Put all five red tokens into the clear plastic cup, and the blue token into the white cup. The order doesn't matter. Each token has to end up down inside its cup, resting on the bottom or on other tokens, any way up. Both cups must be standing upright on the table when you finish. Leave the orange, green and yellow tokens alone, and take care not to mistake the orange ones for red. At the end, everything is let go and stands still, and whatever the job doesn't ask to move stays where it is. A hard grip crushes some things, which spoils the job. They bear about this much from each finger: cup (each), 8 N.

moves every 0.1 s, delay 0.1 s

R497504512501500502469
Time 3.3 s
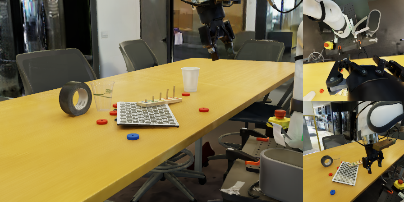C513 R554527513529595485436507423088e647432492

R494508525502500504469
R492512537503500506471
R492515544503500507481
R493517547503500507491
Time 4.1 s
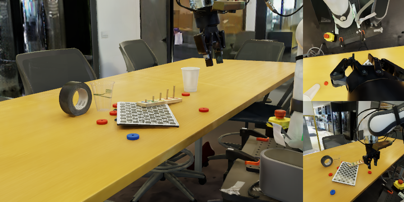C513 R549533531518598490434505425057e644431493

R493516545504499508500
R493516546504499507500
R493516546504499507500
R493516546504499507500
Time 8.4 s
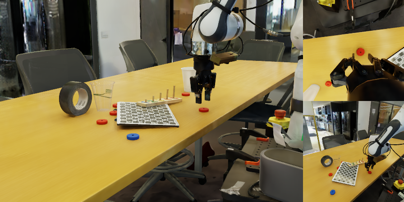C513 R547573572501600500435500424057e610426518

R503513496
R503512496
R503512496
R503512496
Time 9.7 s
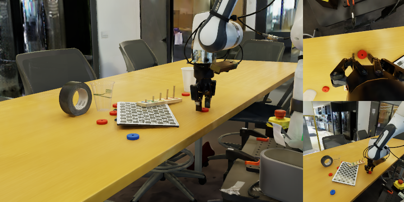C513 R547580572501600500435501424057e605428522

R501499496
R500498497
R500498498
R499497499
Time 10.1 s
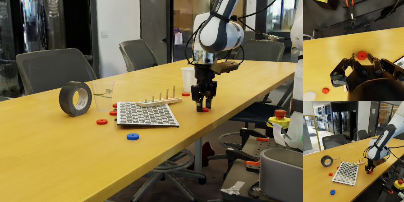C513 R548580572501600499434500425057e605428522

R499497499
R500498499
hold
hold
hold
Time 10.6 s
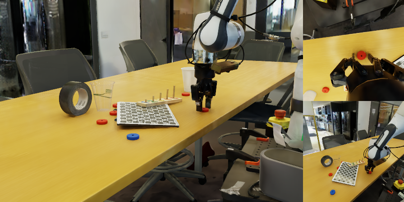C513 R548580571500600500434500425057e605428521

hold
R500500500500500500460
R500500500500500500460
R500500500500500500460
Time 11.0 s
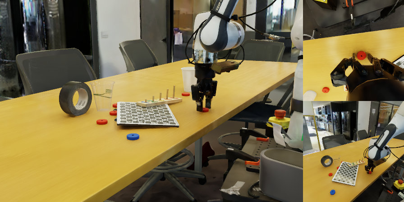C513 R548580571500600500434500425050e605427521

R500500500500500500460
R500500500500500500463
R500500500500500500463
R500500500500500500463
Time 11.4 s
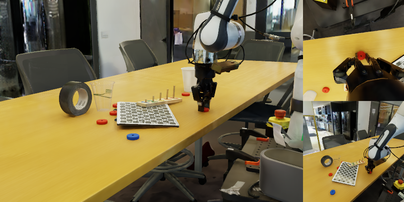C513 R548580571500600500434500425037e606427521

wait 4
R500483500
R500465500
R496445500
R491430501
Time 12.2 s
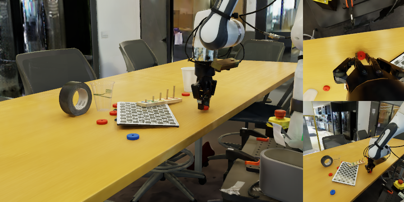C513 R548576571500600499434499425037e609427519

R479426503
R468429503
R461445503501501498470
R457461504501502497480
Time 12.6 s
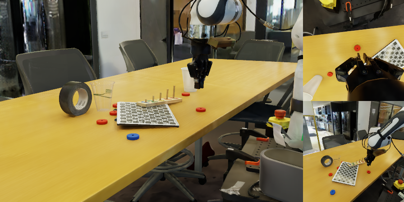C513 R542556572497600500436498423017e620425510

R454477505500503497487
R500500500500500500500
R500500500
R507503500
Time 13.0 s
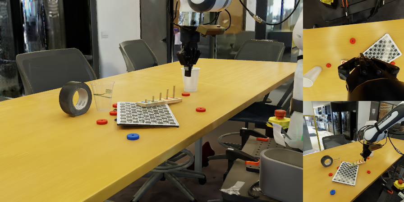C513 R533548571496600501437498423000e621425509

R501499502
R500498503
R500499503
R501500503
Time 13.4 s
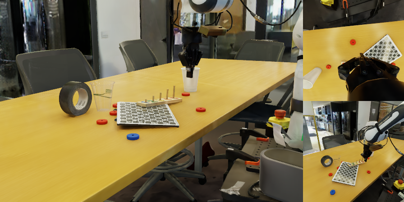C513 R534548571496600500437498423000e621425509

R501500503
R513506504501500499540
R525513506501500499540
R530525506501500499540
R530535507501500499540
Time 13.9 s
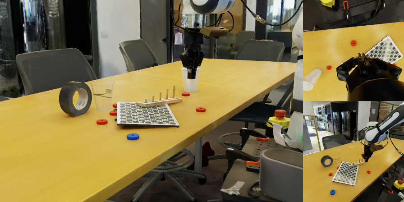C513 R537550571497600500436498423016e621425509

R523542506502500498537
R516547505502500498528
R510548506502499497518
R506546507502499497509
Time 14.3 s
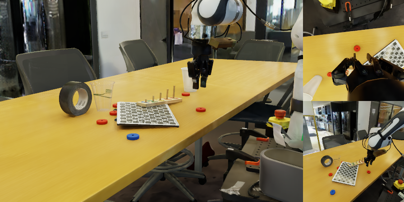C513 R544560571497600499436498424052e620425510

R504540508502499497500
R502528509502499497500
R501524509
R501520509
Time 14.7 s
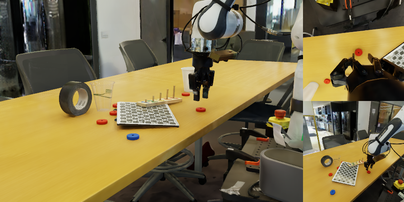C513 R545570571499600499436499423057e612426516

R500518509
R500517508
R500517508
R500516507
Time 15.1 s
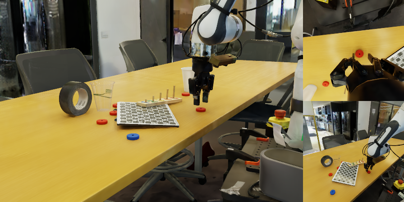C513 R545574571499600500436499423057e609427518

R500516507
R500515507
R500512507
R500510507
